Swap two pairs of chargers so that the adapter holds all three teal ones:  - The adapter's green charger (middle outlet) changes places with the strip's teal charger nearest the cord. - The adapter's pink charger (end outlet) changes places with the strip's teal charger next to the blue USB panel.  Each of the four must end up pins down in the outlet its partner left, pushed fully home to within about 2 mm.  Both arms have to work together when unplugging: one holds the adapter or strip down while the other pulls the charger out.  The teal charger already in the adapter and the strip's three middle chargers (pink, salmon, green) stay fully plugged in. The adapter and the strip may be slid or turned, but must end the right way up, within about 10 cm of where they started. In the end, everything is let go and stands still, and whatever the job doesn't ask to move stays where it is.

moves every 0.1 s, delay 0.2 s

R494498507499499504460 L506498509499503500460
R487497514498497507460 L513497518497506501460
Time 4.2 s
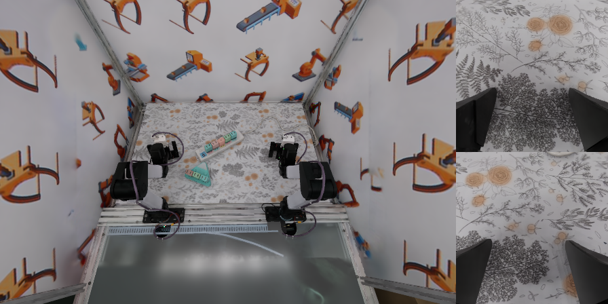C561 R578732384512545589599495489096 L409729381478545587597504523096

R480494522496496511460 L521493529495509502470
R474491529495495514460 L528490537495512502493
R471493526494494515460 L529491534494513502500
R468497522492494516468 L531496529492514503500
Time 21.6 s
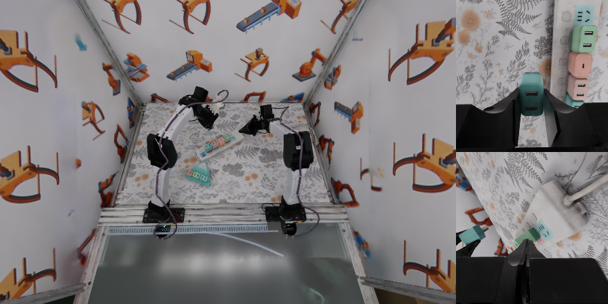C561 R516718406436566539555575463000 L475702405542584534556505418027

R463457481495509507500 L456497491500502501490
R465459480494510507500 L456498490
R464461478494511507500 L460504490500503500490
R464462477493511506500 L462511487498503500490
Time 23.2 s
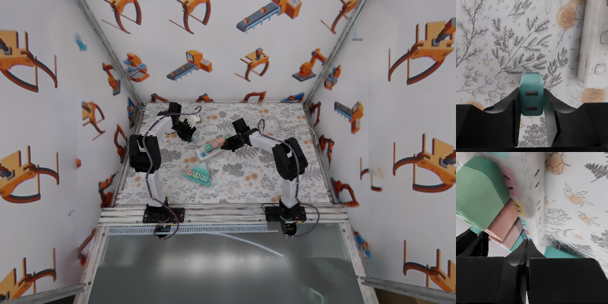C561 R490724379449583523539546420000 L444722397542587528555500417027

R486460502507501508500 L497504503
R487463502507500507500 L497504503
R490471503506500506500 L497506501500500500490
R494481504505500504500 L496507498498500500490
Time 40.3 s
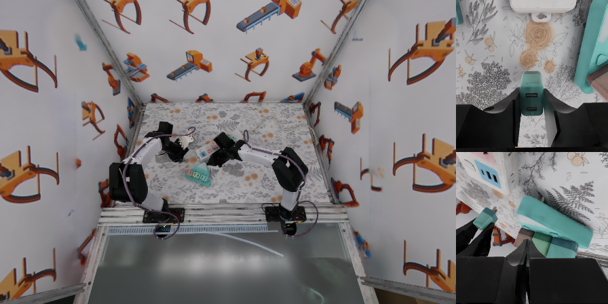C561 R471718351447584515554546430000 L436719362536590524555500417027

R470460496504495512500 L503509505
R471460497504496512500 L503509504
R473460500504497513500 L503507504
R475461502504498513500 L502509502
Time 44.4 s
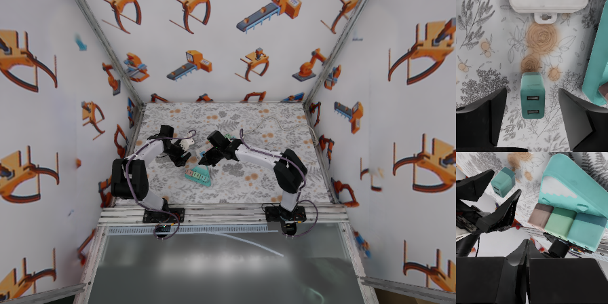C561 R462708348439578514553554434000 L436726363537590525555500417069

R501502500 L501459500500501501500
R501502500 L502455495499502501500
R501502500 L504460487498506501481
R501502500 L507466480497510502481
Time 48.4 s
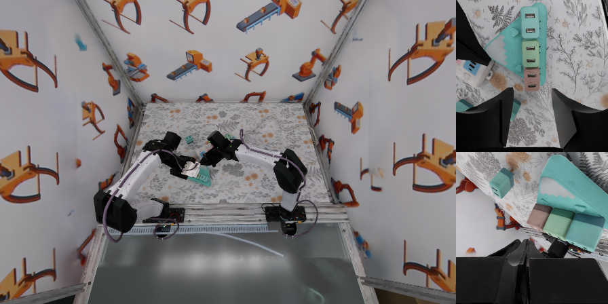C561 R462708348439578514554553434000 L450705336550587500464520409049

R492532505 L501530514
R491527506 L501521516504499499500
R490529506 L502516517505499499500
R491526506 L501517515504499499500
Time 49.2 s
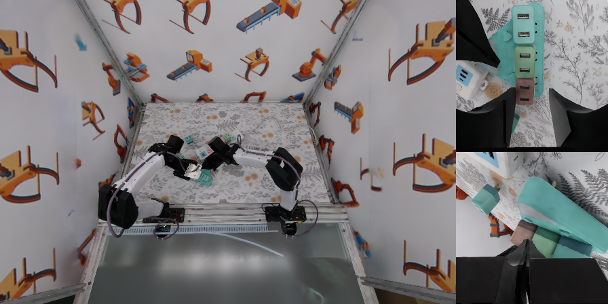C561 R463721347440579513554552434000 L452714337553585498463520409044

R494516504 L494508512504497503500
R495515503 L494504512504497503500
R497516502499500500500 L494503511504497503500
R498518501 L494503511503497503500
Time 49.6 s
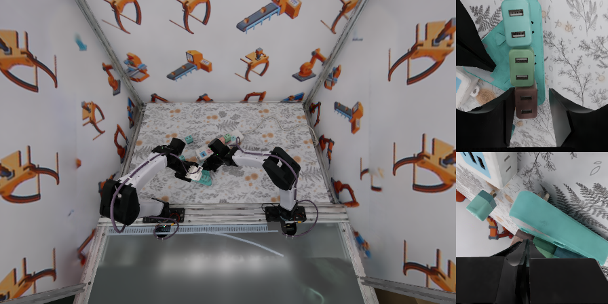C561 R462724348440578514554553434000 L452720337552585496463518409044

R498519501499500498500 L494503510503498503500
R498517501 L494503510503497503500
R498515502 L494502509503498503500
R497512502 L495501507502498502500
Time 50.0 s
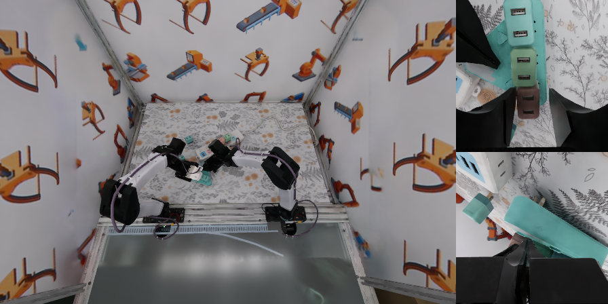C561 R462726348440579513554552434000 L452720337552586497463519409044

R497512502 L496501504
R497512502 L498501502
R497512502
R498511501
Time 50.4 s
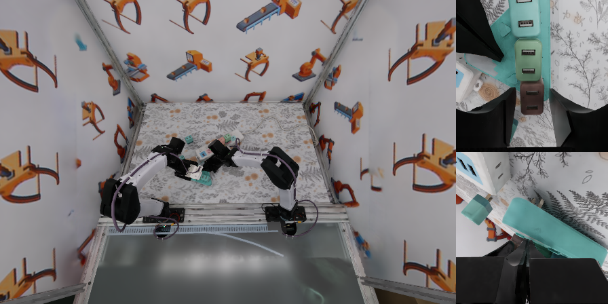C561 R462726348440579513554552434000 L450720339550587499464520409044

R501510500
R503510500498501497500
R504510499498501496500
R505510499498501496500
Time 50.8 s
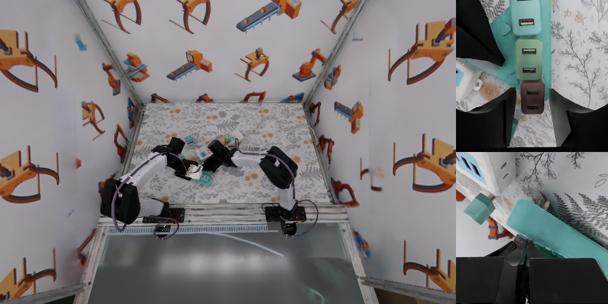C561 R460726348438577513553554435000 L450721339550587499464520409044

R505510499498501496500
R505509499498501496500
R505509499499501496500
R505509499499501496500
R506509500499501496500
R506508500499501496500 L501499499500500500460
R505509499499501496500 L501499499500500500460
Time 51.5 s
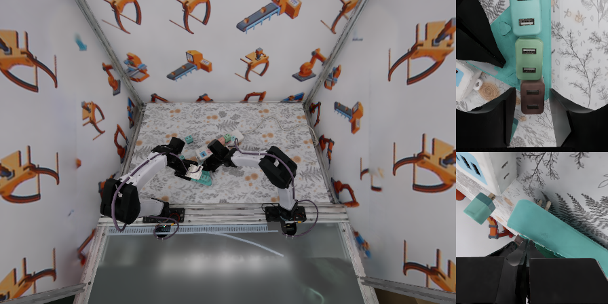C561 R460727348437577513553554435000 L450721339550587499464520409044

R505509499499501496500 L500499499500500500473
R506508499499501496500 L501499499499500500473
R506508499499501496500 L501499499499500500473
R514521495497501492500
R521533491495501487500
R526539488493501484500 L502493499500500499490
R530545486492501482500 L504486499501500497490
R530545486492501482500 L505478499501501496490
R530544486492501482500 L506470498502501495490
R530544486493501482500 L504462496502501496490
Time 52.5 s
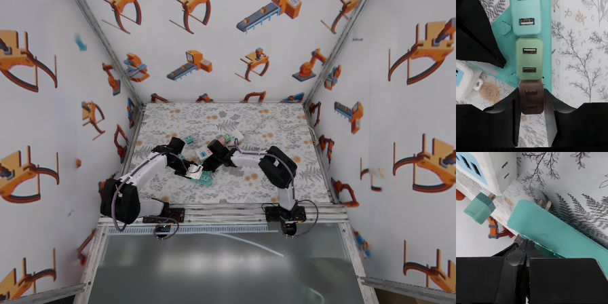C561 R460727348437577513553554435000 L450720340550587500465520409027

R531545486493502482500 L502457495502500496490
R530544486493502482500 L498459494502500497490
R529541488493502483500 L496464493501500498490
R524533490495502486500 L494479489
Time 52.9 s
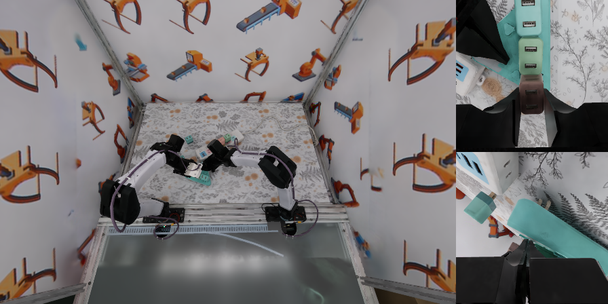C561 R459726348437576512553555435000 L450714340549587500465520409027

R520527492496501488500 L495487489497501500490
R518523493496501490500 L496488491
R515519494497501491500 L497487494
R513517495497501493500 L498487496
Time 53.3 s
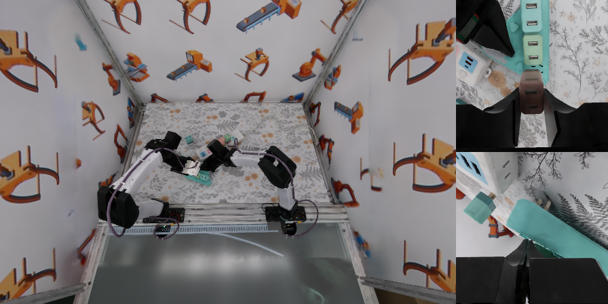C561 R459727348437576512553555435000 L449708338549587500466519408027

R512515495498501493500 L498487497
R511514496498501494500 L499488498
R510511497498501495500 L499488498
R508509497499501496500 L499487498502502499490
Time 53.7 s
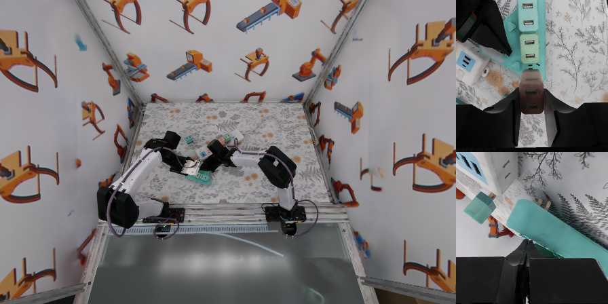C561 R459727348437576512553555435000 L448707338548587499466517408027

R507506498499501497500 L499486498502502498490
R506506498499501497500 L499487499502502498490
R507506498499501497500 L499490498
R507506498499501497500 L500491497
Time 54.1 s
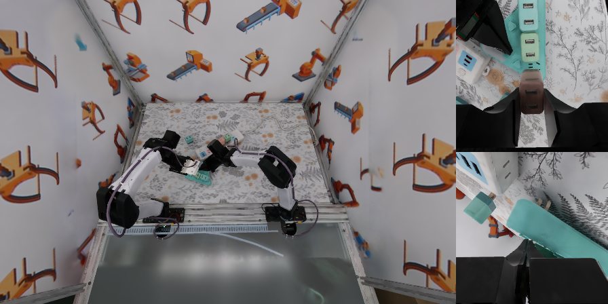C561 R459727348436576512553555435000 L448706338548587498466517408027

R507506498499501497500 L500491498
R507506498499501497500 L500492498
R507506498499501497500 L501492498
R506506498499501497500 L502494498
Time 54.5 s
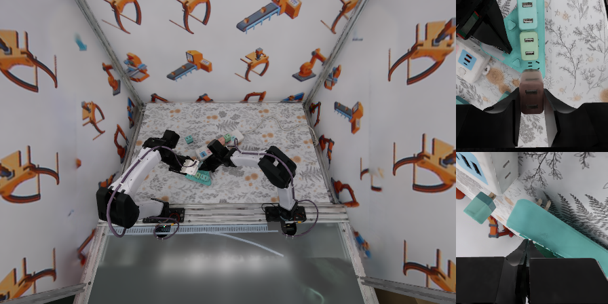C561 R459727348436576512553555435000 L447705338548588498465517408027

R506506498499501497500 L502496499
R507506498499501497500 L502498500
R507506498499501497500
R507506498499501497500
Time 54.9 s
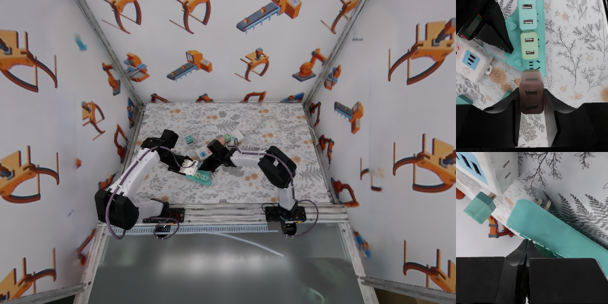C561 R459727348436576512553555435000 L447704337549587499464519409027

R507506498499501497500
R506506498499501497500
R507506498499501497500
R507506498499501497500 L501496505500497501490
R507506498499501497500 L502491509499494502490
R506506498499501497500 L504487518497488503490
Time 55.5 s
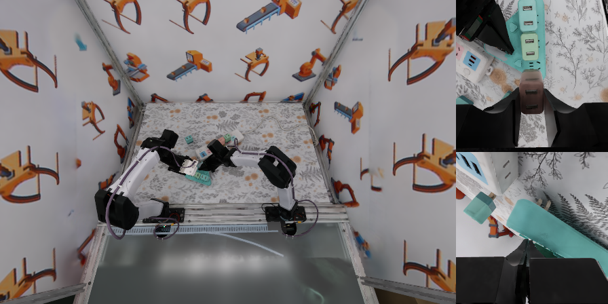C561 R459727348436576512553555435000 L448703337550587499464520409027

R506506498499501497500 L505487523494483504490
R506506498499501497500 L507491528491478505490
R507506498499501497500 L508493530491476506490
R507506498499501497500 L510496532491474507490
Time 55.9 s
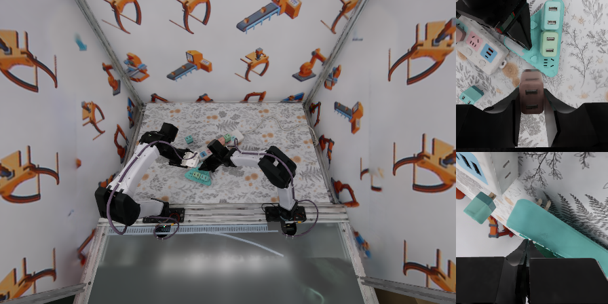C561 R459727348436576512553555435000 L449697344551586505474521406027

R507506498499501497500 L511498534492472507490
R507506498499501497500 L513503536493471506490
R506506498499501497500 L514506539494470505490
R507506498499501497500 L517511542495470504490
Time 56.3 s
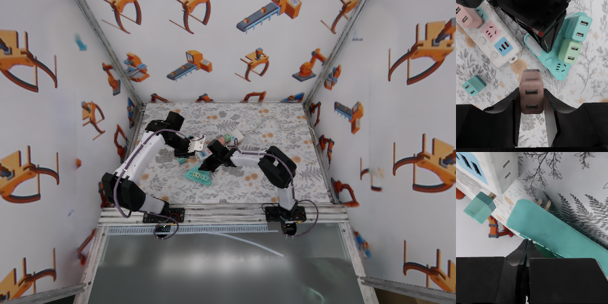C561 R459727348436576512553555435000 L454693353548588508495512401027

R507506498499501497500 L520515545497470503490
R507506498499501497500 L523518546499470502490
R507506498499501497500 L525519546500470501490
R506506498499501497500 L525522545501472500490
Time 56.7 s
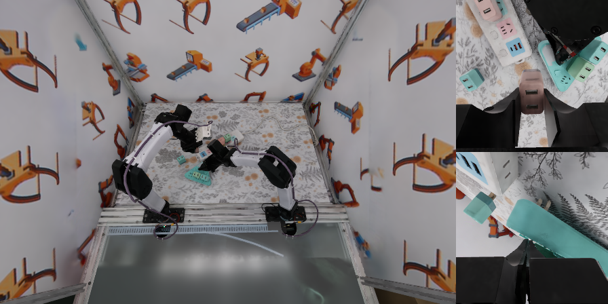C561 R459727348436576512553555435000 L459694362543589512521503402027

R506506498499501497500 L524525544502474500490
R507506498499501497500 L520530537503479500490
R507506498499501497500 L517530531504484500490
R507506498499501497500 L513527525505488501490
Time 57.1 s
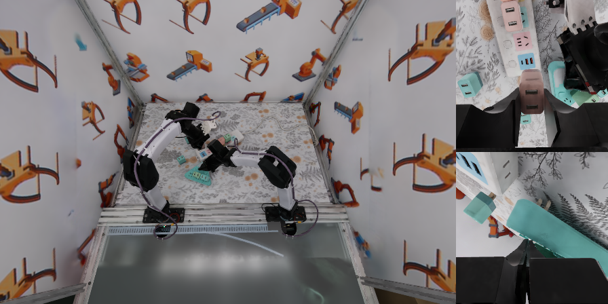C561 R459727348436576512553555435000 L465700371540590517543498410027

R506506498499501497500 L510530519504492502490
R506506498499501497500 L508532515503495503490
R507506498499501497500 L506531513503496503490
R507506498499501497500 L505529512503497503490
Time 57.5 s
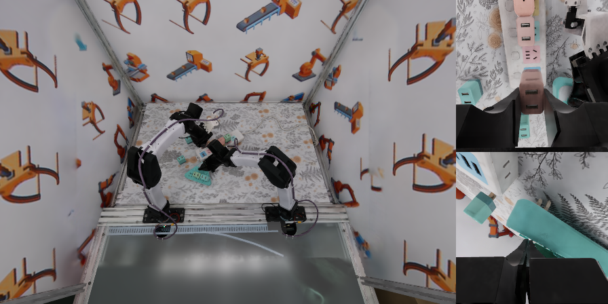C561 R459727348436576512553555435000 L468704376540589522551498414027

R507506498499501497500 L505526511503497503490
R506506498499501497500 L506525512503497503490
R507506498499501497500 L506526511503497503490
R507506498499501497500 L506526510503497504490
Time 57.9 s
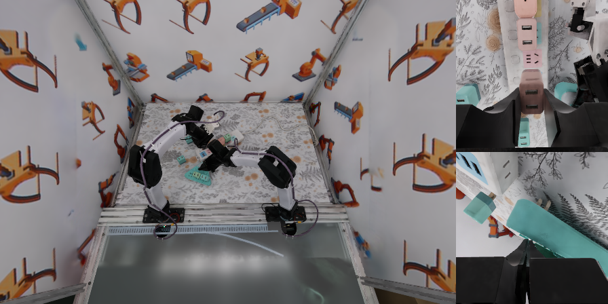C561 R459727348436576512553555435000 L468708376540589522552498415027

R507506498499501497500 L505524509503498504490
R506506498499501497500 L504521509503498504490
R506506498499501497500 L503519509503497504490
R507506498499501497500 L503518508502497504490
